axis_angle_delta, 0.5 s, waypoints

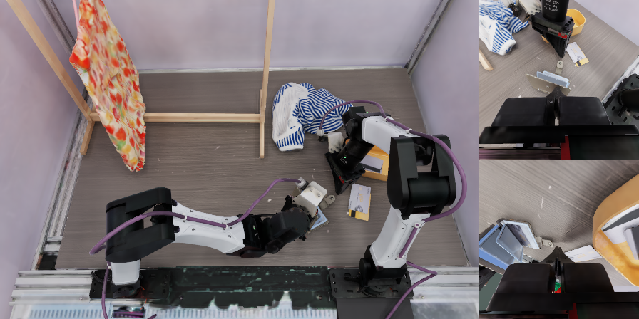R 258 -258 31, -10 25 -96, 40 -88 -27, 0. L 164 -154 95, 65 -63 -43, -68 -73 5, 0. Camera -172 0 960, 50 2 -87, 0 -100 -3

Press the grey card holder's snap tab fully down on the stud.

right position: -0.3 -0.2 1.4; rotation: -0.21 0.38 0.90 2.1
left position: 0.2 -2.2 -5.0; rotation: 0.97 0.13 -0.21 4.3
